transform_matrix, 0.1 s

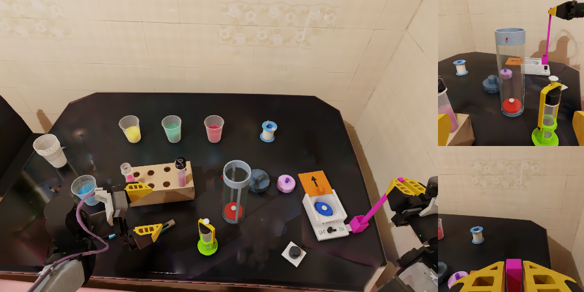R 301 -413 255, 97 23 0, 23 -97 0, 10. L 235 146 191, 43 -90 -2, -90 -43 -1, 93. Camera -61 -31 788, 64 4 -77, 7 -100 0
right matrix: -0.001 0.230 0.973 0.301 0.000 -0.973 0.230 -0.413 1.000 0.000 0.001 0.255; gripper: 0.010
left matrix: 0.001 -0.903 0.429 0.235 -0.025 -0.429 -0.903 0.146 1.000 -0.010 -0.023 0.191; gripper: 0.093

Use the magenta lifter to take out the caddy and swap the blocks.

right matrix: -0.002 0.230 0.973 0.301 0.000 -0.973 0.230 -0.413 1.000 0.000 0.002 0.255; gripper: 0.036
left matrix: 0.066 -0.869 0.491 0.235 -0.009 -0.493 -0.870 0.151 0.998 0.052 -0.040 0.177
